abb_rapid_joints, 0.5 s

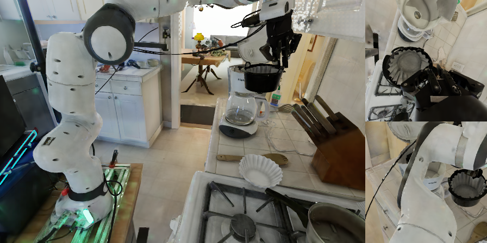R joints -2 13 20 -70 -7 104 98, 682 168 363, 34 7 -94, 92 16 34, 23. Camera 330 -486 492, 1 88 -48, 100 -1 1
MoveAbsJ [-2.2,13.3,20.4,-70.2,-7.3,103.7,98.3], vmax, fine, tool0;
g_MoveTo 23.1;

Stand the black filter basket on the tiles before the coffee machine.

MoveAbsJ [-2.5,13.5,19.6,-78.1,-6.6,108.9,102.4], vmax, fine, tool0;
g_MoveTo 0.2;
